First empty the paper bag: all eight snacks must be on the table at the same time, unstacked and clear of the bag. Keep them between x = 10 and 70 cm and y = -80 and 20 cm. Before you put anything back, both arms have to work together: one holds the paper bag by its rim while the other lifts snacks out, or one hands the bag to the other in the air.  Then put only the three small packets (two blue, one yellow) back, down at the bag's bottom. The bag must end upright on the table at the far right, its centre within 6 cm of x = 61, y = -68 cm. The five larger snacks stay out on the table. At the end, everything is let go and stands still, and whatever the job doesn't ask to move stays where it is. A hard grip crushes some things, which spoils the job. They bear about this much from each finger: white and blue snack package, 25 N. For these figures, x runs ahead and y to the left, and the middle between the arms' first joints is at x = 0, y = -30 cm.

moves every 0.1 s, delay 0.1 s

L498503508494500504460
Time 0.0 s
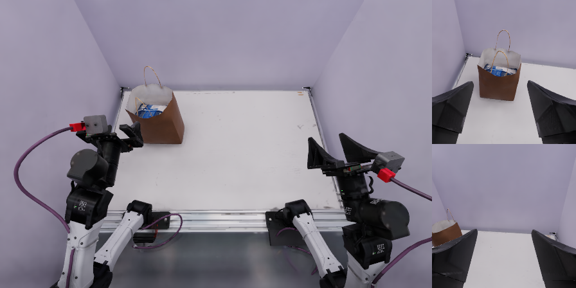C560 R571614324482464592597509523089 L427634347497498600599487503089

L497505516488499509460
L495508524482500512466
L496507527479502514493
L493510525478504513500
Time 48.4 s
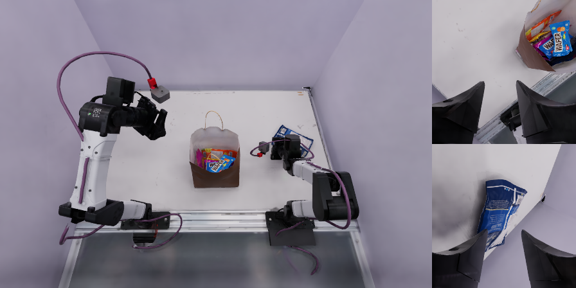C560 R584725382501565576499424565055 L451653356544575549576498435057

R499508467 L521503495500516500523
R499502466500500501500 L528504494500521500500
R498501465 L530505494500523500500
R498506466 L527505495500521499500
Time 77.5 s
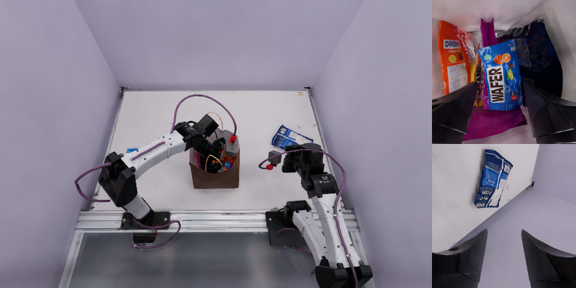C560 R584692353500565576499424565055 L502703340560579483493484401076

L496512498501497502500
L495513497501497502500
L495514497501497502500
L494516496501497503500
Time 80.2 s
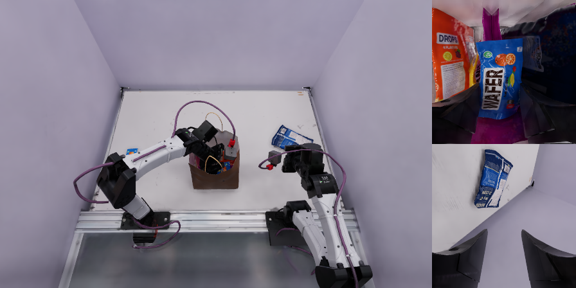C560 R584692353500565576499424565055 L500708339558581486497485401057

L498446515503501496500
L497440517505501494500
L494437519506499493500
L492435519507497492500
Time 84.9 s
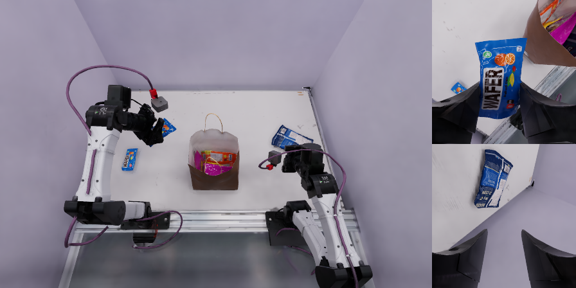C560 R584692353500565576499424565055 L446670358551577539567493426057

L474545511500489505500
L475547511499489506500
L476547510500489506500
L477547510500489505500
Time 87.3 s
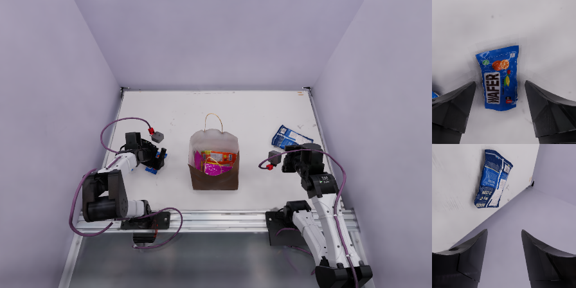C560 R584692353500565576499424565055 L427735364527582550590498455082

L497511493497497502500
L497489492497498501500
L497467493
L498447493
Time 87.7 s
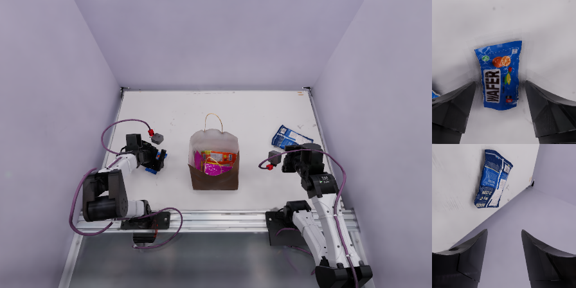C560 R584692353500565576499424565055 L427736361525584548591498458082

L497431497
L500428495501503500500
L504435487497505499500
L511436483495511498495
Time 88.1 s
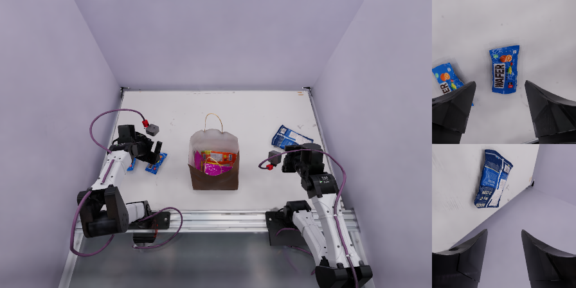C560 R584692353500565576499424565055 L425717364523582553591501459082

L517433482495516498495
L524428483497521497495
L530428483498525496495
L535432482498528495495
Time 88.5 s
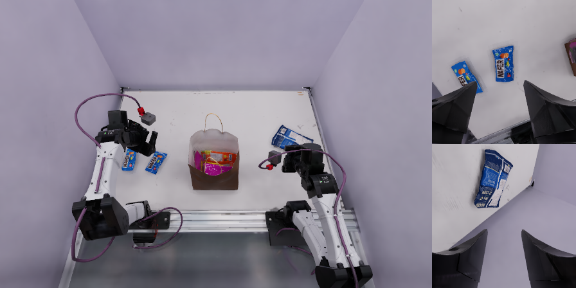C560 R584692353500565576499424565055 L427696364527581552588502452077

L540436481497530495500
L544438480499531494500
L547438479502531494500
L549442478504531493500
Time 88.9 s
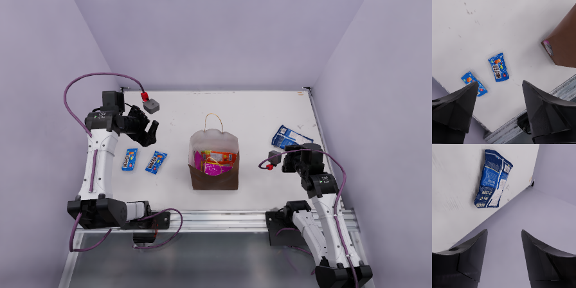C560 R584692353500565576499424565055 L436675364540579547574502433073

L550446479506531493500
L552453479506531493500
L554458479506531493500
L554468476504530494500
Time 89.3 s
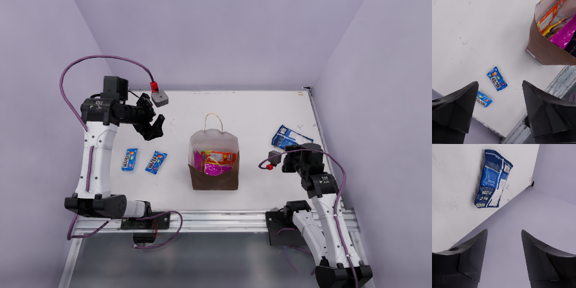C560 R584692353500565576499424565055 L449659362554573541555506417073

L553475475502528495500
L545483476501524496500
L543493474498522498500
L541500473496521499500
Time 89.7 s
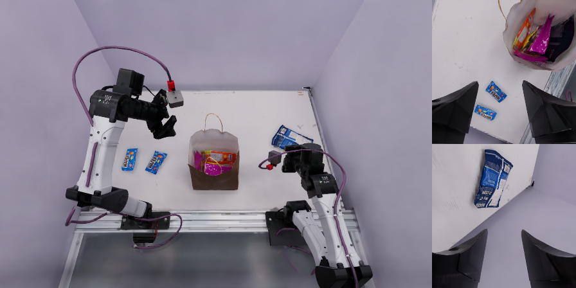C560 R584692353500565576499424565055 L463652358565570529534507406073

L541503472495520500500
L529501478496515499500
L523500481497512499500
L519499483497510499500
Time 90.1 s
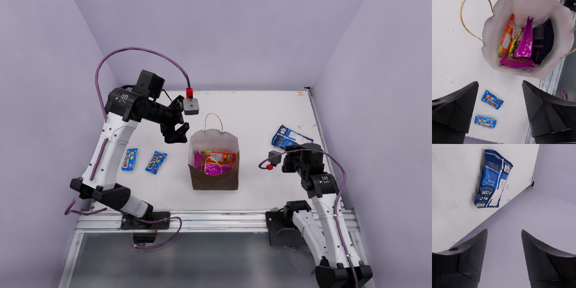C560 R584692353500565576499424565055 L474655353567572516519503402073

L521500481497511500500
L520501483496510500500
L516500485496509500500
L512498486497507500500
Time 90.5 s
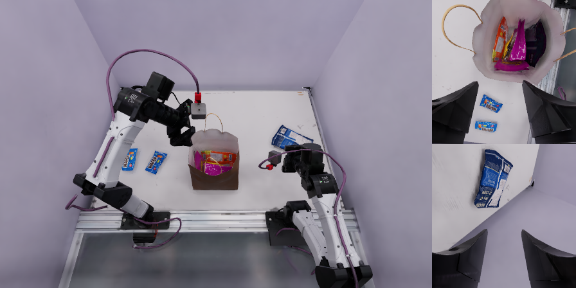C560 R584692353500565576499424565055 L479657351567574508511501401073

L511497486498506499500
L510497485498506499500
L510497486498506499500
L510498488497506500500
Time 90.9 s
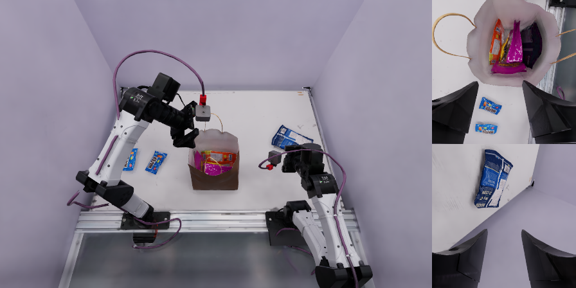C560 R584692353500565576499424565055 L482658349567574505507500400073

L508498489497505500500
L506497491498504499500
L503495490498503499500
L501494490499503499500
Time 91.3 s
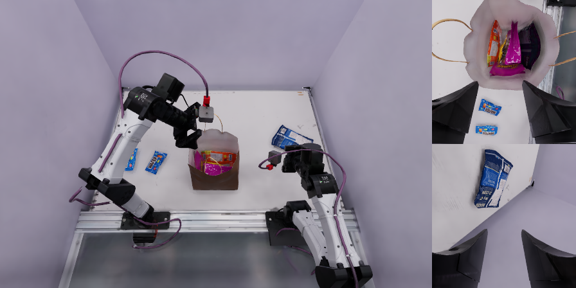C560 R584692353500565576499424565055 L484659349566575502505499400073

L501494490499503499500
L501494490499503499500
L502494490499502498500
L502495492
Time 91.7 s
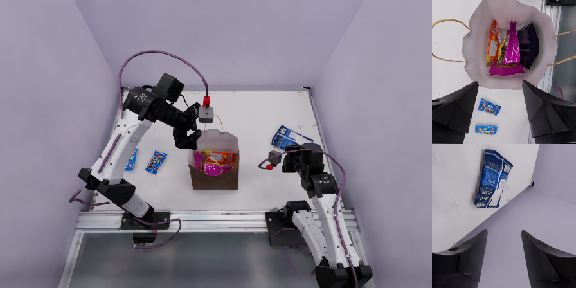C560 R584692353500565576499424565055 L484658348566575502504498400073

L501497494
L501497496
L500497497
L500497498
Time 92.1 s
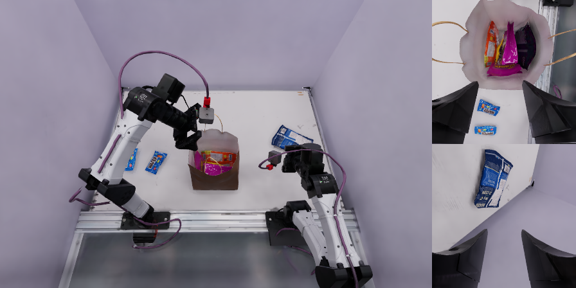C560 R584692353500565576499424565055 L484658347567574500503497400073

L500498498
L499498499
hold
hold
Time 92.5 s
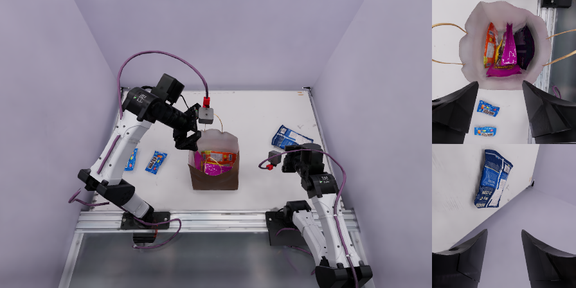C560 R584692353500565576499424565055 L484657346568574500503497400073

hold
L500502502
L500502502
L500502502
L500502502
L505516500500502507500
L509531498499504513500
L511536498499504515500
L510545502499503517500
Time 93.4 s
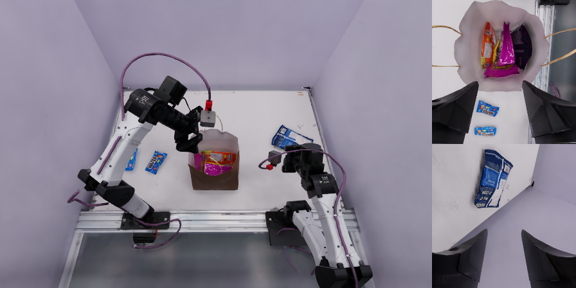C560 R584692353500565576499424565055 L486660343565576497499496400073

L509549507500501517500
L508549508501500517500
L508551508501499515500
L507551509501498512500
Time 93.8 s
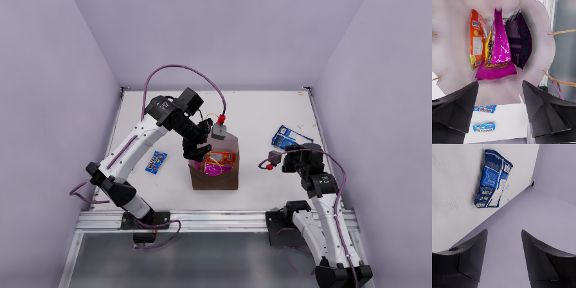C560 R584692353500565576499424565055 L489672341554584491496492400073

L505550509501497510500
L506549507501496508500
L508547505501496507500
L507540505502497505500
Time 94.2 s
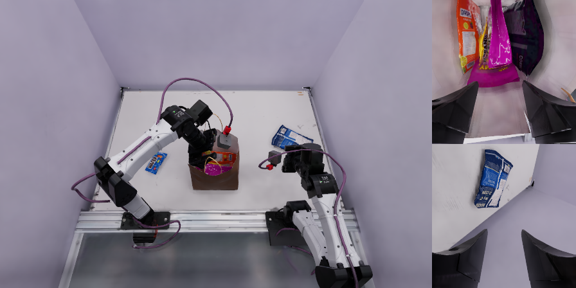C560 R584692353500565576499424565055 L490687341546588488498488401073

L505539502501497505500
L503538501501497504500
L503535500500497503500
L503531501501498502500
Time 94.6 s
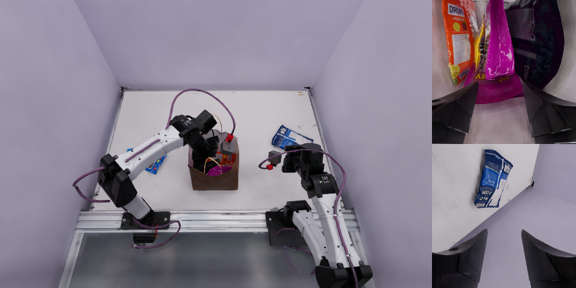C560 R584692353500565576499424565055 L492699339543589487501485401073

L504525503502498502500
L504522503503499501500
L503515503503499501500
L502514504503500502500
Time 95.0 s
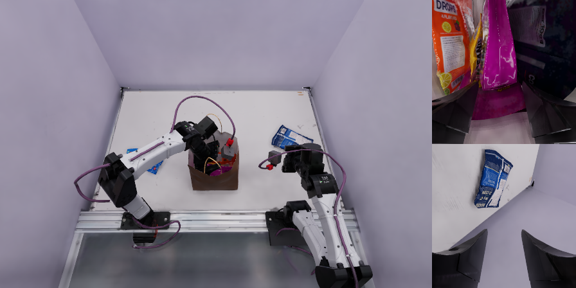C560 R584692353500565576499424565055 L492706339543589487502484401073

L501512504503500502500
L500514503503500502500
L499517502502500503500
L499516502502500503500
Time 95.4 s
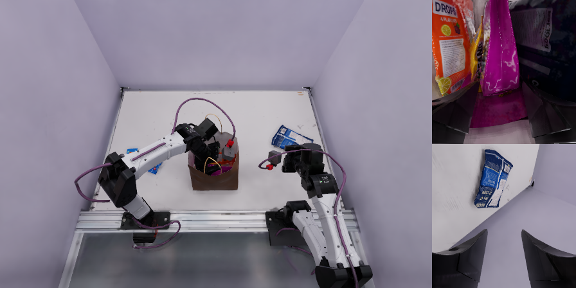C560 R584692353500565576499424565055 L493708339544589488502485401073

L499515502502500503500
L499513501502500503500
L498512500501500503500
L497510500501500504460
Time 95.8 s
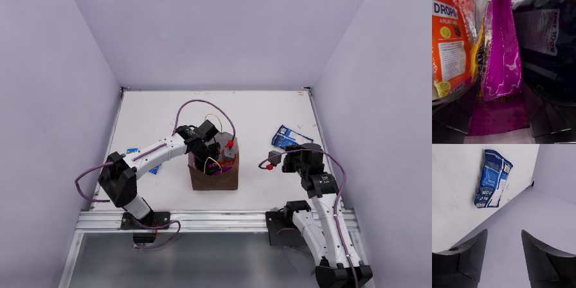C560 R584692353500565576499424565055 L494710339545588489502486401073

L496509500501500504460
L496508500501500504460
L496508500501500504460
L496508500501500504460
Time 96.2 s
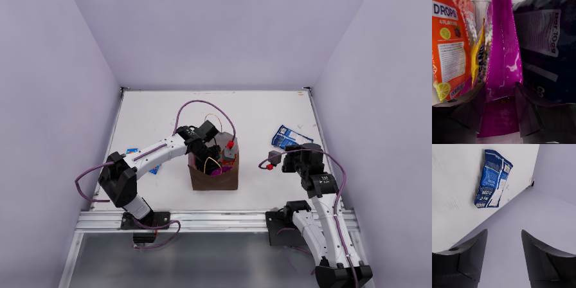C560 R584692353500565576499424565055 L494710339545588489502486401046

L496508500501500504460
L496507500500500504490
L495507500500500503490
L496507500
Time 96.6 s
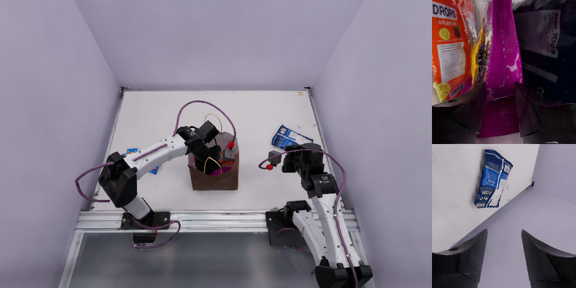C560 R584692353500565576499424565055 L494710339545589489502487401046

L496507500
L496507500
L496507500
L496507500
L496507500
L496507500
L496507500
L496507500
L496507500
L496507500500500503490
L494495501501500503490
L493484503501500503490
L492473504502501503490
L491463506503501503490
L494465506503501502490
L497472506503501500490
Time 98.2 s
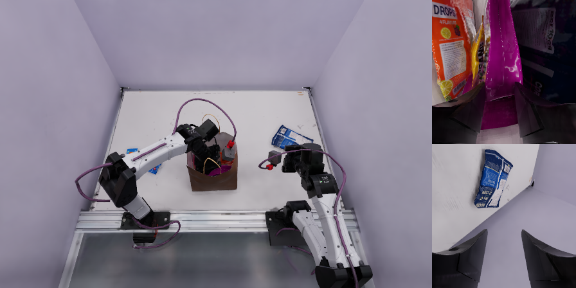C560 R584692353500565576499424565055 L492707339541591489503487401045

L499481506503501499490
L500485506503501498490
L500485506503501498490
L500485506503501498490
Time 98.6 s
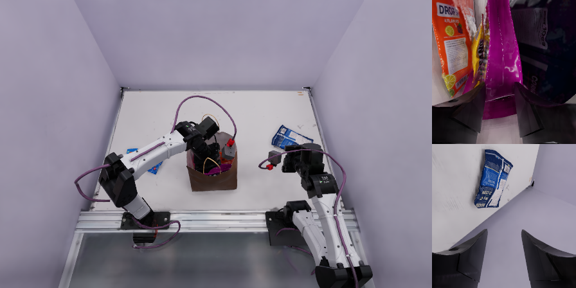C560 R584692353500565576499424565055 L492705339540591490503487401045

L501487506503501498490
L502490505503501498490
L502494504502501498490
L503496504502500498490
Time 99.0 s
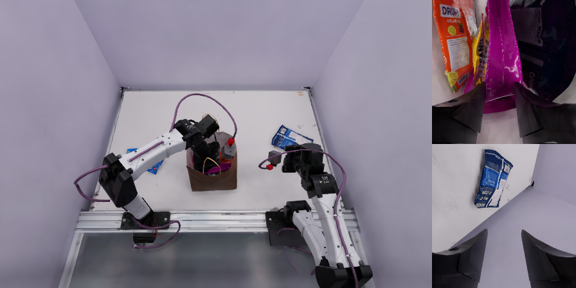C560 R584692353500565576499424565055 L491702339539591490502488401045

L503497504502500498490
L503498504
L503498503
L503498503
L503498503
L503498503
L503498503
L503498503
L503498502
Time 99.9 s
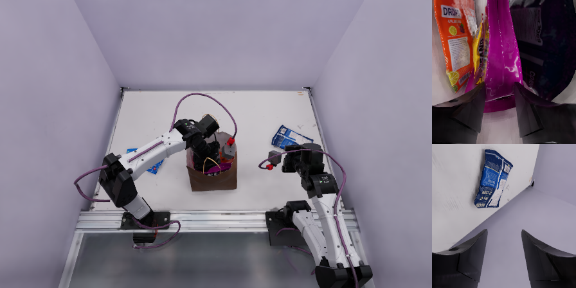C560 R584692353500565576499424565055 L491702340539591490502489401045

L502498502
L502498501
L501498501
hold
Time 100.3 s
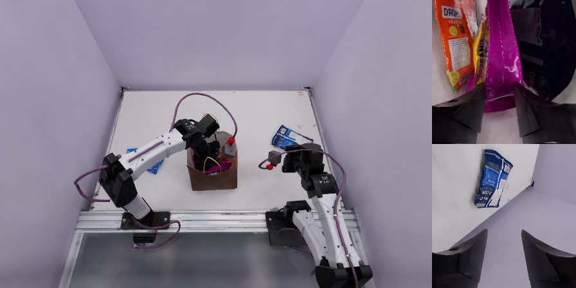C560 R584692353500565576499424565055 L492702340540591491502490401044

hold
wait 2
L498483502501501499490
L495467504503502499490
L493451505504503499490
